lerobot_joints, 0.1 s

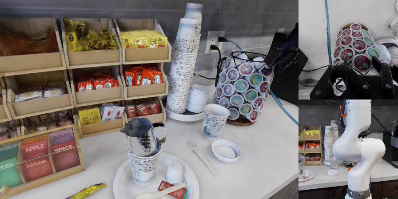R joints -4 2 -8 -132 5 159 -10, 602 -128 242, 40 -6 -92, 11 99 -1, 65. Camera 251 529 436, 79 -40 -48, -43 -90 4
{"j1.pos": -4.0, "j2.pos": 1.6, "j3.pos": -8.1, "j4.pos": -132.3, "j5.pos": 4.8, "j6.pos": 159.1, "j7.pos": -9.9, "grip.pos": 74}

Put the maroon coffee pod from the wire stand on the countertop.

{"j1.pos": -3.8, "j2.pos": 1.7, "j3.pos": -7.8, "j4.pos": -132.3, "j5.pos": 6.6, "j6.pos": 159.2, "j7.pos": -10.6, "grip.pos": 74}
